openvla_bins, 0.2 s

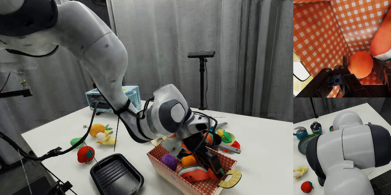R 233 259 501, 52 85 5, -22 7 97, 48. Camera 486, -15 -94 -32

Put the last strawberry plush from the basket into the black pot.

128 128 128 128 128 128 138
